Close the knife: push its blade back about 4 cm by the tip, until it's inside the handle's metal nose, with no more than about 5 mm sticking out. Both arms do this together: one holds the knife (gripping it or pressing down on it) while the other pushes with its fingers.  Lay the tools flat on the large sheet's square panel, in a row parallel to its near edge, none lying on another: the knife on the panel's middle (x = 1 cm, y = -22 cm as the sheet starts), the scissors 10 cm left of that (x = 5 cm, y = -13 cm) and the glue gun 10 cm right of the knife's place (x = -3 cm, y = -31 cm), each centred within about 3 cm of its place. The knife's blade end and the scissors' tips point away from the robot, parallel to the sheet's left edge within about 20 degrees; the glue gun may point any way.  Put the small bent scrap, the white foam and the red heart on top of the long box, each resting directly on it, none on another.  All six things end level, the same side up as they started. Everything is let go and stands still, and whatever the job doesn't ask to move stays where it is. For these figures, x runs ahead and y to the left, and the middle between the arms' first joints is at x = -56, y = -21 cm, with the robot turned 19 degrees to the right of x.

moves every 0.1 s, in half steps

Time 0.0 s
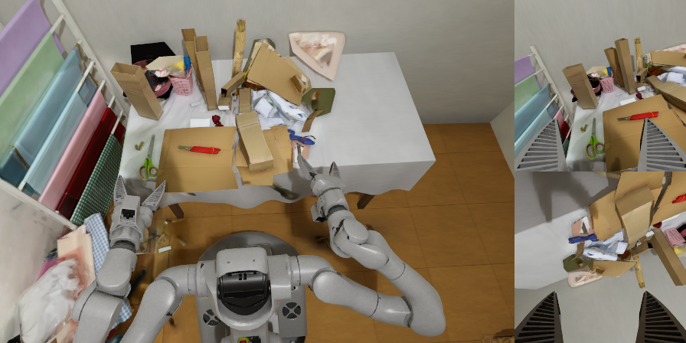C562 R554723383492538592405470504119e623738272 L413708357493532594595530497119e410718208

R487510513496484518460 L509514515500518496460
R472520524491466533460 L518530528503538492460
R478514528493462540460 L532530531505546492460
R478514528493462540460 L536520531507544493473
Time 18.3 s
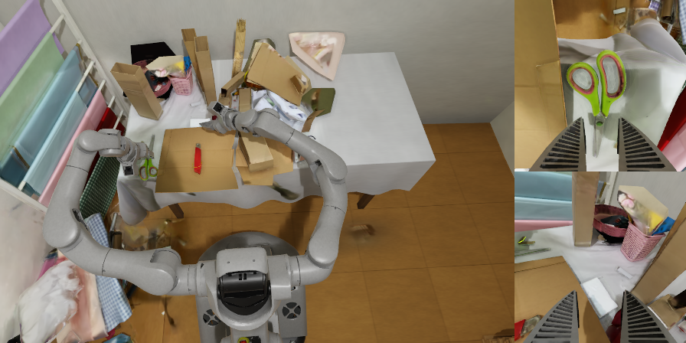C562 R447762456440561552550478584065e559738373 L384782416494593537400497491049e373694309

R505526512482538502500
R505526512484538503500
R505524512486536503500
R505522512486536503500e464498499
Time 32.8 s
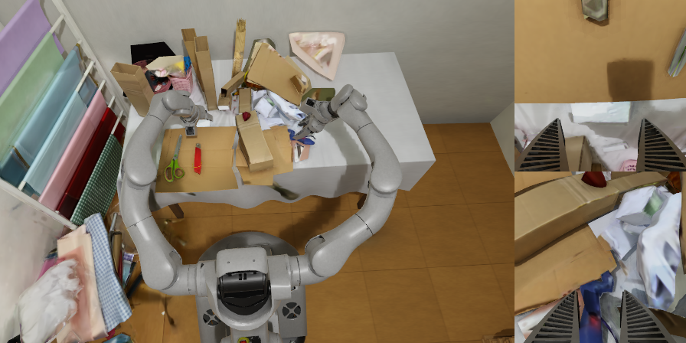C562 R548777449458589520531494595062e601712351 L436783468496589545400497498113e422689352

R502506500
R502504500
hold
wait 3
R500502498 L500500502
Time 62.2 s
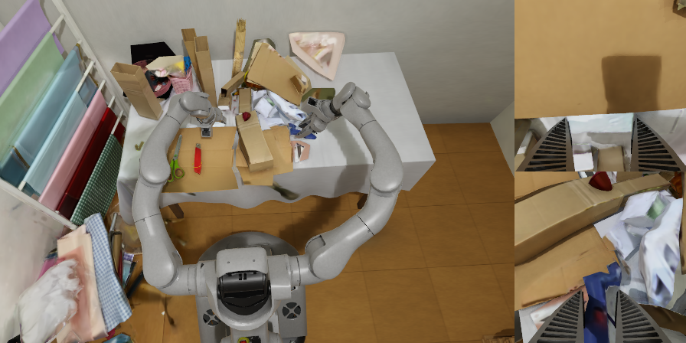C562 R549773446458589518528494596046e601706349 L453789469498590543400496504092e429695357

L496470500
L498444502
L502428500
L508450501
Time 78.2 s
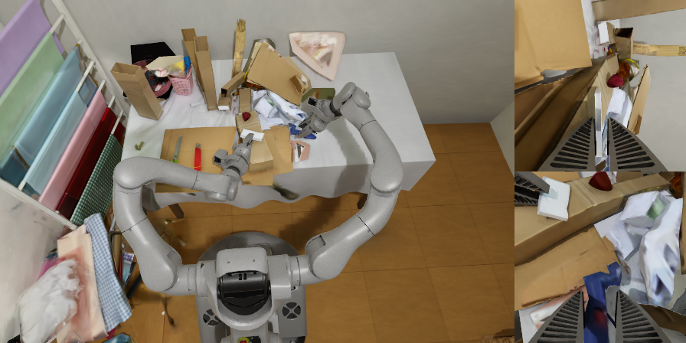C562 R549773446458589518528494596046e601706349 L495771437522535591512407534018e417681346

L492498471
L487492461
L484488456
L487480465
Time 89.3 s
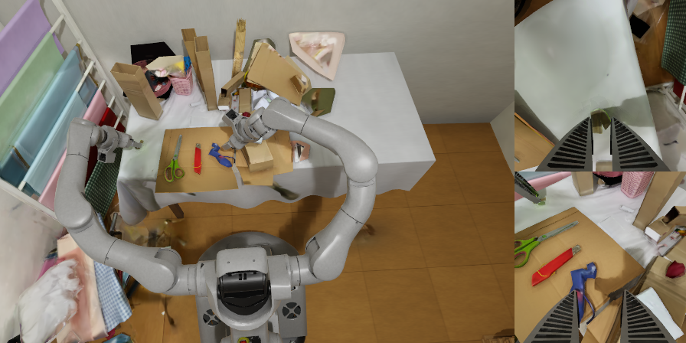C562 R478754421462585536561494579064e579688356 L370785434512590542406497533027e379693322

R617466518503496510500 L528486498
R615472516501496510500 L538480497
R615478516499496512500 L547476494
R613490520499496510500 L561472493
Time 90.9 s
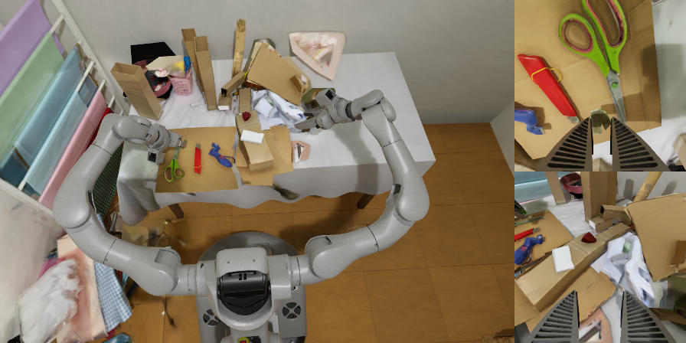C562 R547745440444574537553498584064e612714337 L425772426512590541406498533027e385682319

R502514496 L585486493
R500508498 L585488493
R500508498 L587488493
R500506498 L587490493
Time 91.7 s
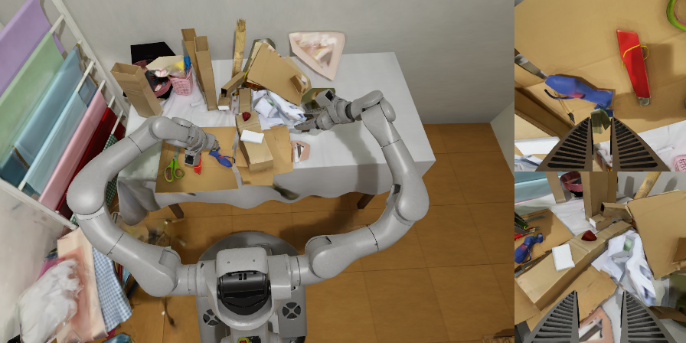C562 R547747440444574537554499584064e612714337 L458768422512590542406497533027e397673324

L585504487
L587500487
Re501490494 L589496489
Re501488492 L589496489e546496530
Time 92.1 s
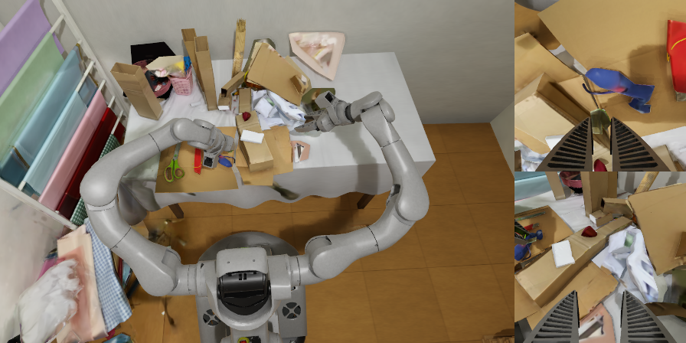C562 R548748439444575536554500584064e612714337 L477767419512590542406497533027e407670329

R496480504 L589496489e545500532
R498494502 L581506489
L579504489
L571504490
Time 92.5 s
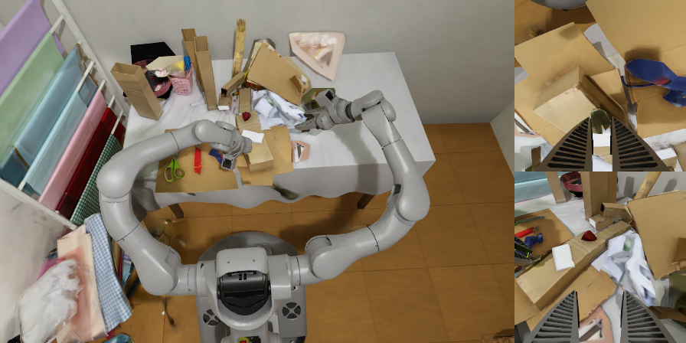C562 R547746439444574537554499584064e612713337 L493767417512590542406497533027e416669334

L565506491
L553512492e530512525
L543516494e522516524
L526522496
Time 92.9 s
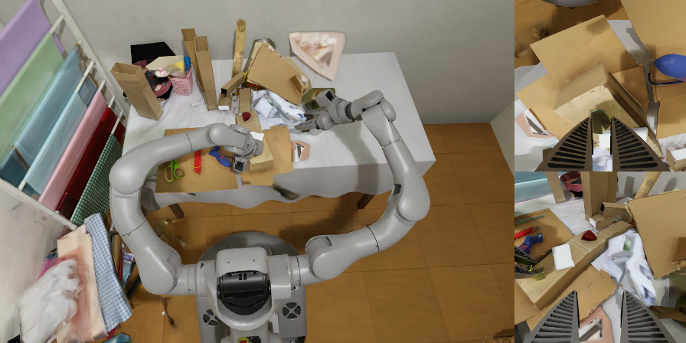C562 R547747439444574537554499584064e612713336 L503769416512590542406497534027e422670337

L518518498
L512512497
L508512499
L506508499
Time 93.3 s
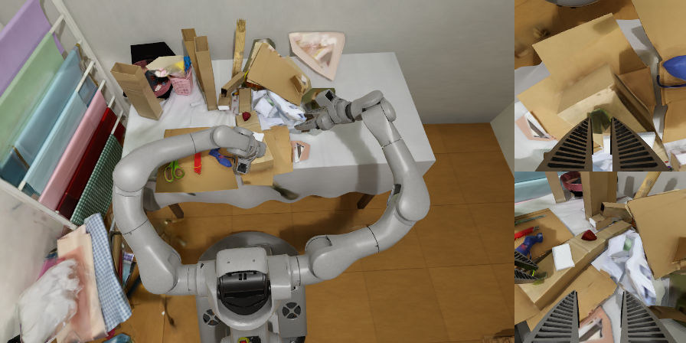C562 R547747439444574537554499584064e612713336 L505772416512590542406497533027e423671339

L504506498
L502504498
hold
hold
hold
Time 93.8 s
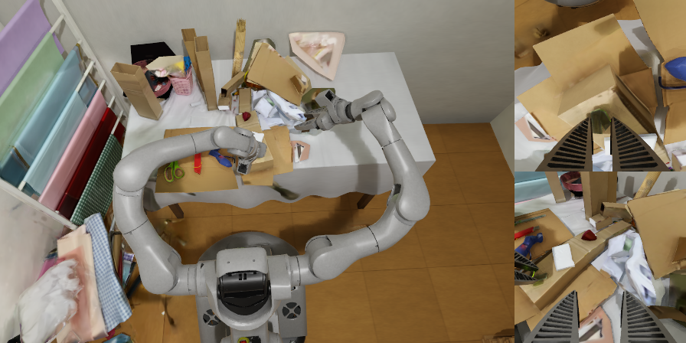C562 R547747439444574537554499584064e612713336 L505772415512590542406497533027e423671339

hold
hold
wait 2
L500500500500500500522
L502500500500500500522
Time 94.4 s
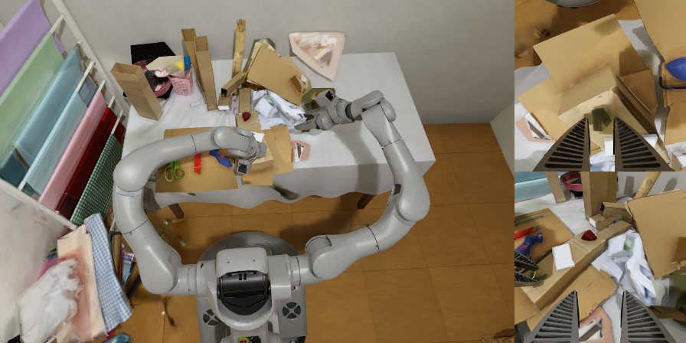C562 R547747439444574537554499584064e612713336 L505772415512590542406497533041e423671339

L502500500500500500513
hold
hold
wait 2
L497466494
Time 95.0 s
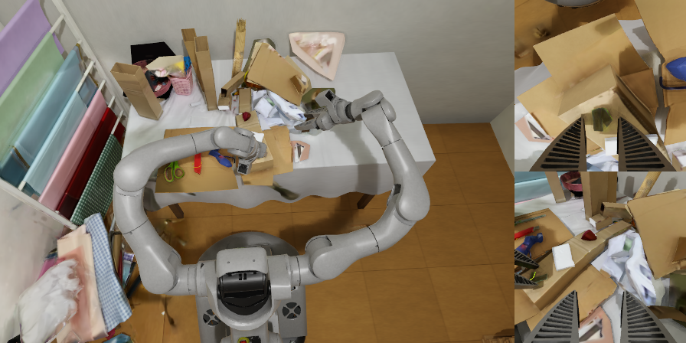C562 R547747439444574537554499584064e612713336 L505771415512590542406497533047e423670338

L491432487
L476418476
L463420465
L452424452
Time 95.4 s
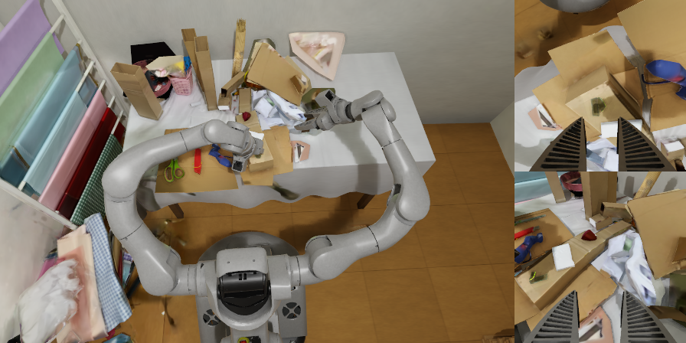C562 R547747439444574537554499584064e612713336 L500757409512590541406498533047e419665331

L445426443
L445430443
L448432445
L461448461
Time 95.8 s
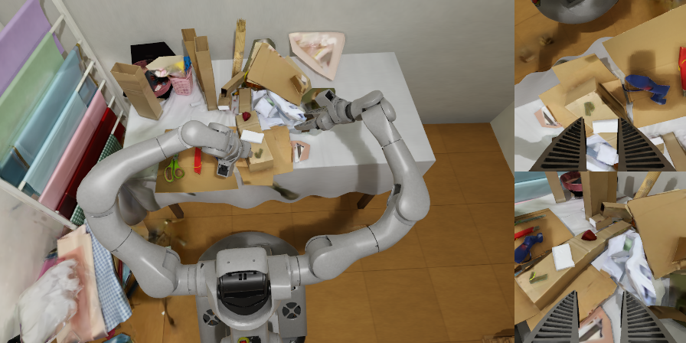C562 R547747439444574537554499584064e612713336 L491744398512590542406498533047e410661319

L472464474e490480451
L485484485e503484468
L495488492
L498498496
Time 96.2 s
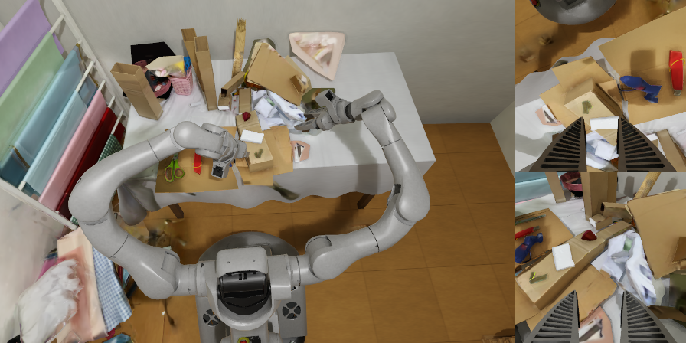C562 R547747439444574537554499584064e612713336 L488741396512590542406497533047e409659314

L498502496
L498502496
L498502496
hold
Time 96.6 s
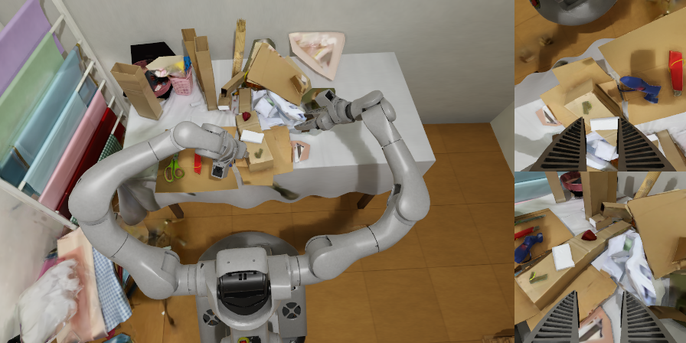C562 R547747439444574537554499584064e612713336 L488741396512590542406497533047e409659314

hold
hold
hold
hold
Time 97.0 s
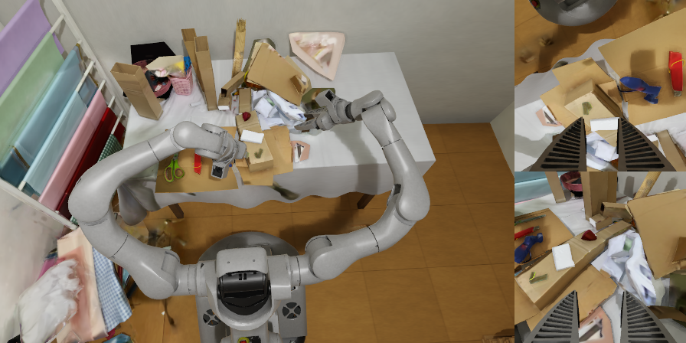C562 R547747439444574537554499584064e612713336 L488741396512590542406497533047e409659314

hold
hold
hold
hold
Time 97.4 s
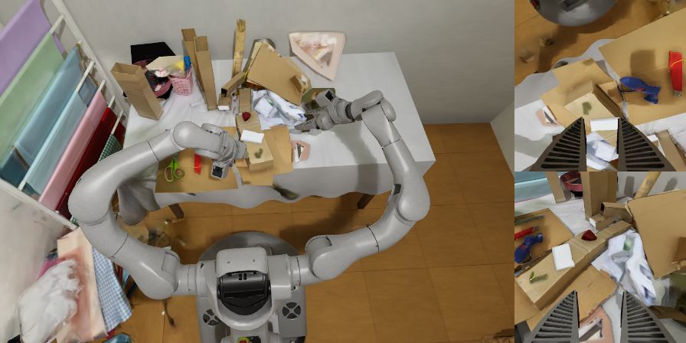C562 R547747439444574537554499584064e612713336 L488741396512590542406497533047e409659314

done
